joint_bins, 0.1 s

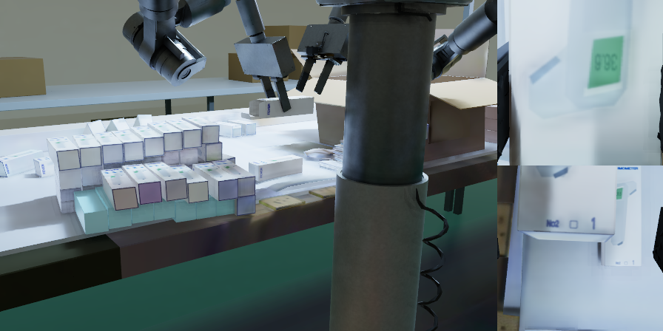R joints 150 -71 -109 -89 71 122 -43, 439 -207 242, -1 46 -89, 100 2 0, 63. L joints -138 -109 159 -81 -45 90 8, 435 -105 204, -1 -38 -93, -100 2 1, 43. Camera -590 691 370, 80 -55 -24, -56 -83 0

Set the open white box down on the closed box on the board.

128 128 128 128 128 128 128 171 128 128 129 128 129 128 126 112
